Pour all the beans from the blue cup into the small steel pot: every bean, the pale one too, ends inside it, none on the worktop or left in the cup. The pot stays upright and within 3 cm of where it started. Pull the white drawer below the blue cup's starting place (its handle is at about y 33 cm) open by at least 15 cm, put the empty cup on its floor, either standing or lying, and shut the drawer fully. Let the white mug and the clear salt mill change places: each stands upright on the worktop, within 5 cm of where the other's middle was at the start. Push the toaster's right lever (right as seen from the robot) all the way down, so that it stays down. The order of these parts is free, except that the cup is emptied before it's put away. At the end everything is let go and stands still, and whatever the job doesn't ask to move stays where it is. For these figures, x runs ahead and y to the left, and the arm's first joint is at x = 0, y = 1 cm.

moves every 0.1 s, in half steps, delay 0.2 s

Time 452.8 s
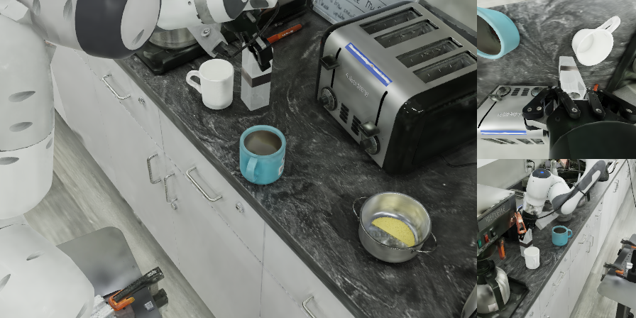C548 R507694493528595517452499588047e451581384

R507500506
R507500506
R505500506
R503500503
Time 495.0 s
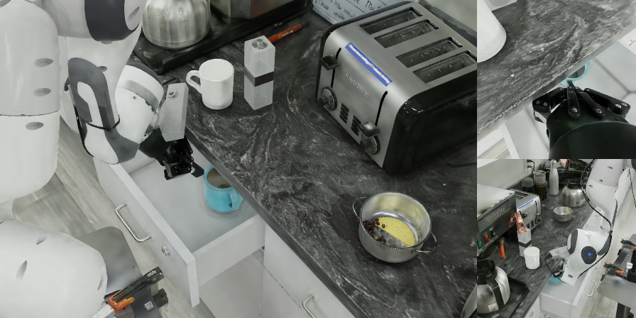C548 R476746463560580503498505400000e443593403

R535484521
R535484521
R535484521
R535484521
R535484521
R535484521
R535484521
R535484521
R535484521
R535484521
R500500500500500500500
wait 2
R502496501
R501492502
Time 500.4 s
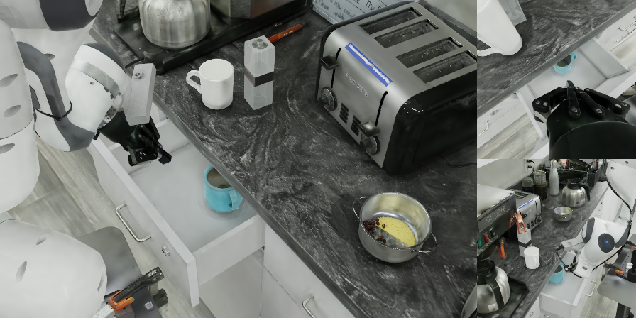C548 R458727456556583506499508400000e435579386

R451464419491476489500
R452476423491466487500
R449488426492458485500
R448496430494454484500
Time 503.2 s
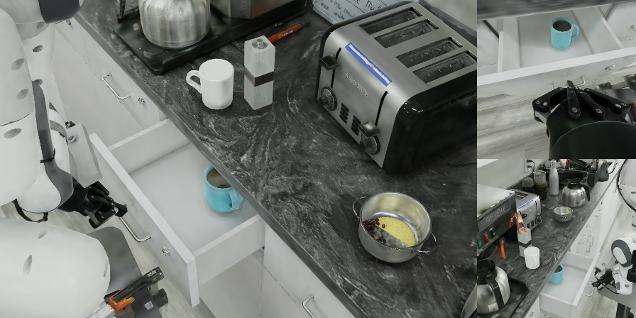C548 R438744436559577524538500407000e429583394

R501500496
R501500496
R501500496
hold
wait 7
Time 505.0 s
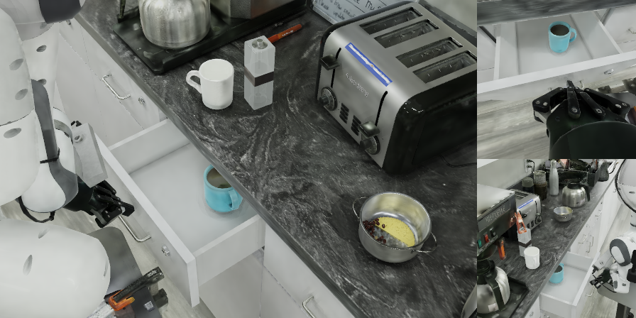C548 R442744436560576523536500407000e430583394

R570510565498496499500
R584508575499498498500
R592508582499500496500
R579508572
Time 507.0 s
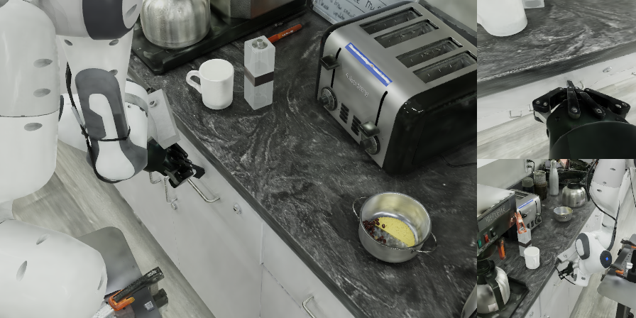C548 R477744462568570521528501404000e442592402

R528504531498492499500
R527504529498492499500
R527504529498492499500
R527502529498494499500
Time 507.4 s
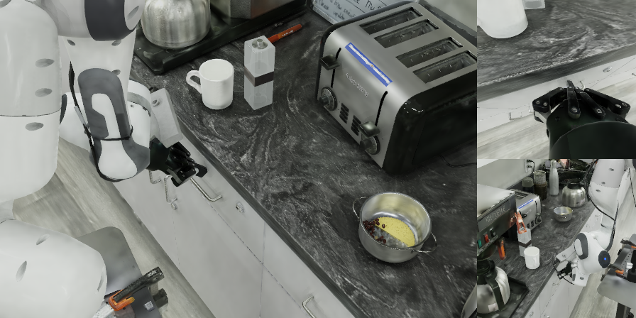C548 R478745463569570521528501404000e443593403

R527502529498494499500
R527502529
R527500529
R527500529
R527500529
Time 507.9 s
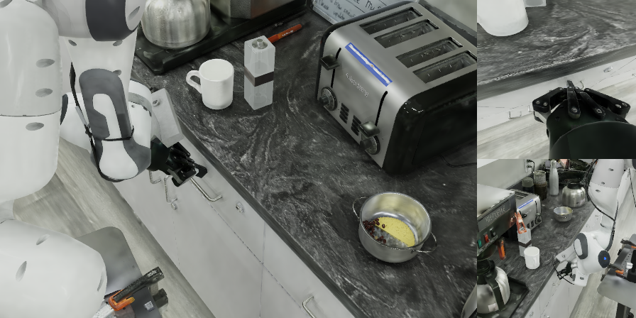C548 R478745463568570521529500404000e443593403

R527500529
R527500529
R527500529
R527498529
R507486511
R485472493
R472464483
R457432468
R443402454
R450368458499498498540
R462340466499498498540
R484336497497498503540
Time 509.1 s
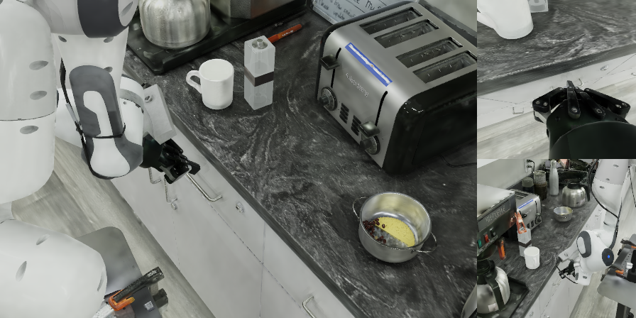C548 R473740462567571522530501405002e441588398

R497342524495498509540
R509360555493498517540
R517378576491498522540
R523396599491498524540
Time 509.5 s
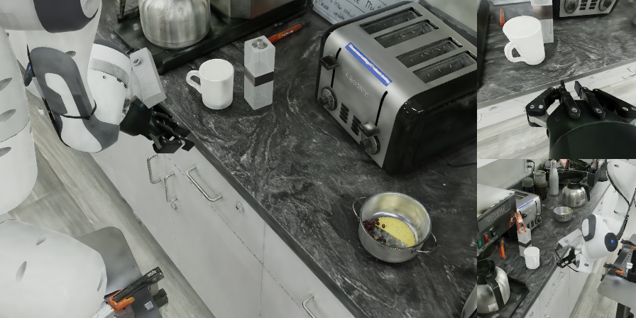C548 R471718465567571521529500404036e436578384

R524408614492496527538
R523420624492496527529
R522428630492496527520
R509458597494496521511
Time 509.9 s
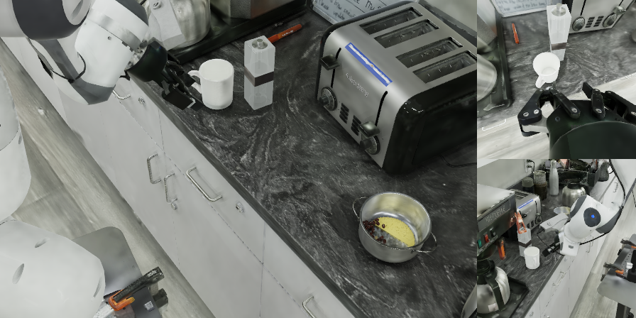C548 R477700478559579517528500404073e436574378

R501488561494496513500
R490512526493498508500
R485520508492498506500
R484514504494498505500
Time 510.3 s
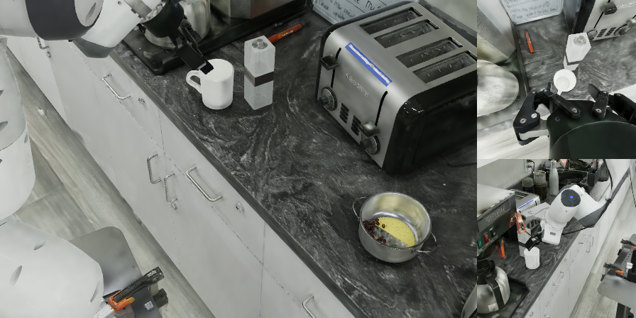C548 R481691492552583518529502404088e438576380

R487508502495498503500
R491502502
R496500501
hold
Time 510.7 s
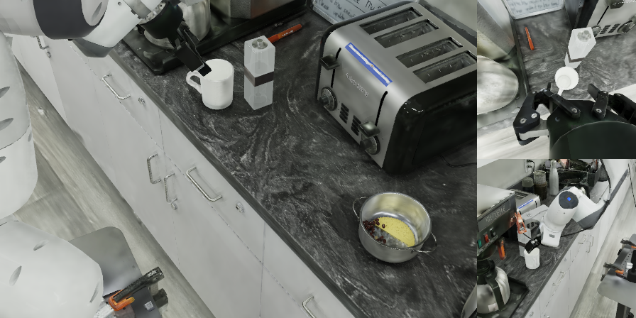C548 R479693492551585516530500405088e438577382

hold
hold
hold
hold
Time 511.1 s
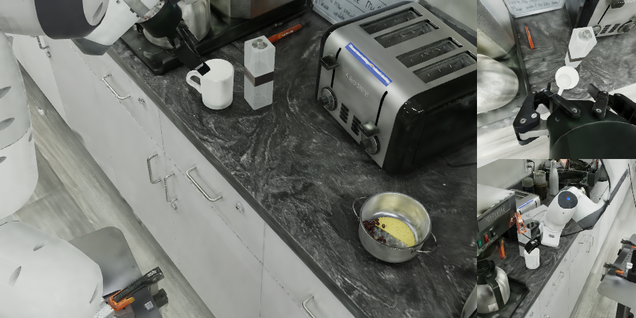C548 R479693493551585516530500405088e439577382

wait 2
R513524504
R526548510
R538564513
R544572520
R541564525
R532552524506500500500
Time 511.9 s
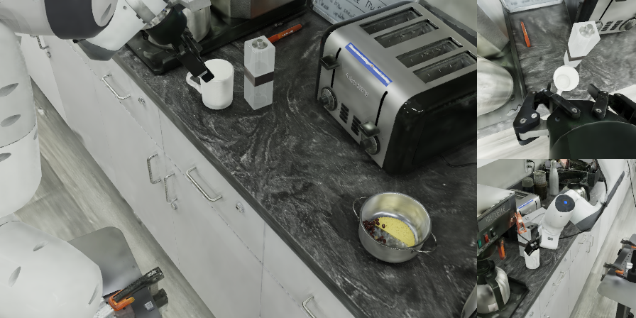C548 R481698492550586513530497405088e441579385

R526540525509500498500
R523532521509500498500
R518520518509500498500
R511512514507500498500
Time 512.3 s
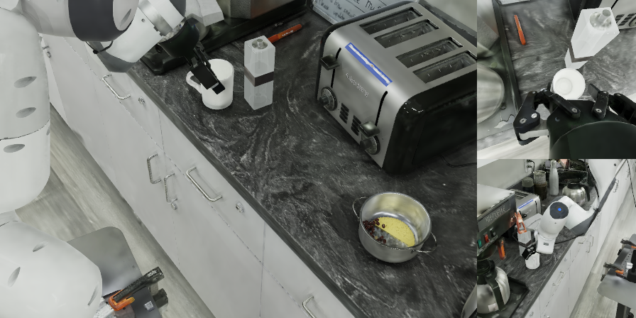C548 R486707493550586512530497405088e444583390

R507504512507500498500
R505500512507498496500
R503498509507498496460
R503500509507498498460
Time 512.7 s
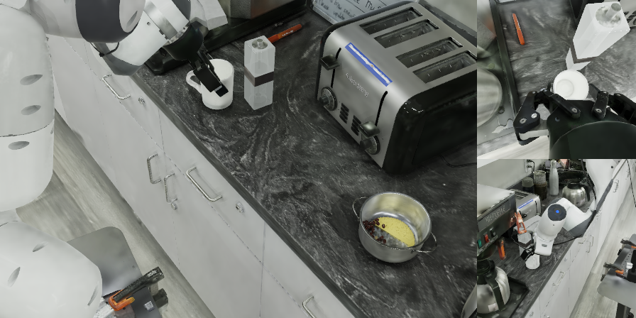C548 R487709494549586512529497404088e446584392

R502502507507500498460
R501502502504500499460
R498502499502500499460
R496504499500500500460
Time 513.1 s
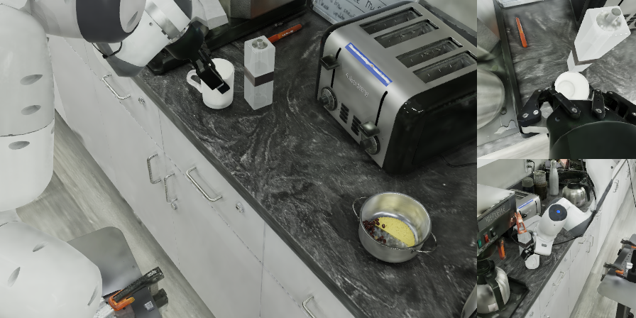C548 R488708496550585515530499405072e446584392

R495504496500500500460
R495504496
R495504496
R495504496
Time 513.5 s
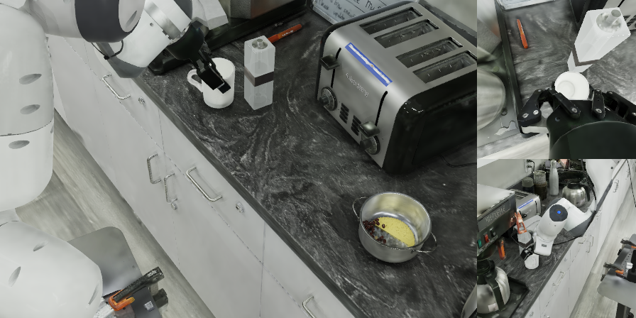C548 R488708496551585516530500405072e445584392

R495504496
R495488496
R495472496
R493458496
R493442494
R496442493
R500448492
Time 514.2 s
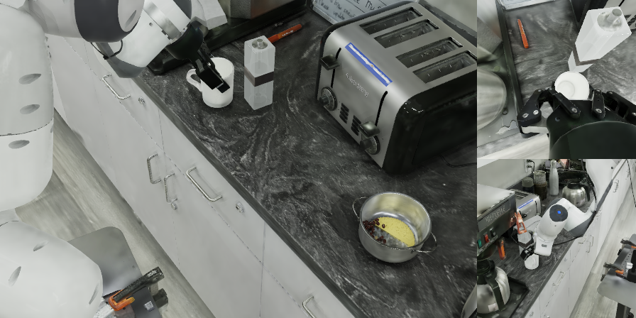C548 R488708496551585516530500405072e445584392

R502458486
R502466486
R502468486
R504468487
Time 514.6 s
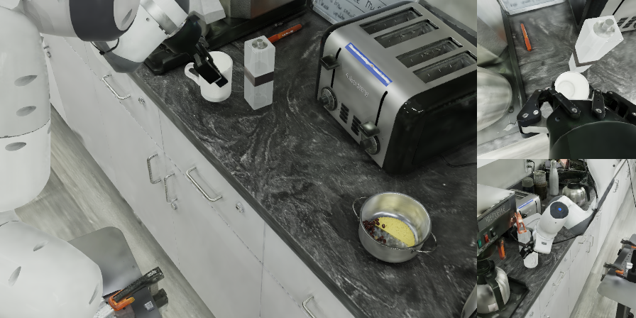C548 R487705497551585517529502404072e444583390

R504470487
R505476489
R505488491
R504498495
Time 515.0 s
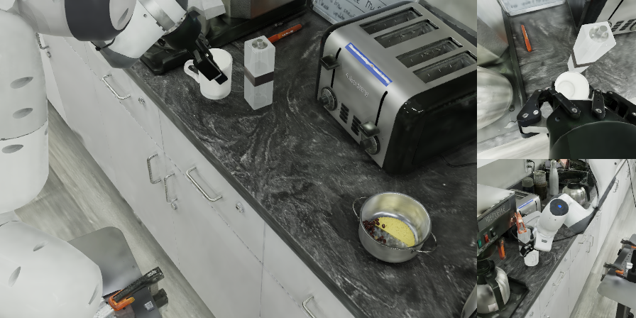C548 R487702496550585516530501404072e444582389

R501506498
R499508502
R499506504
R500504506
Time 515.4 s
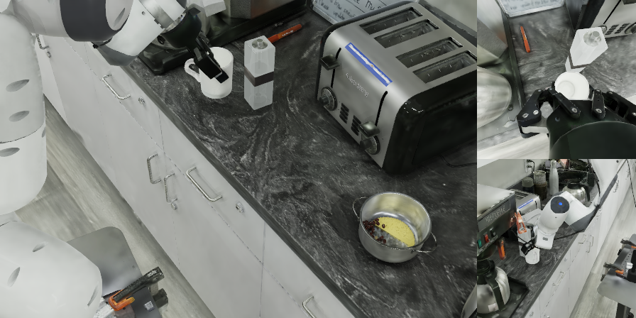C548 R487700495551585515530499405072e443581387

R500504506
R502504507
R502504507
R502504507
R502504507
R513502479
R525500451
R530500434
R534494414
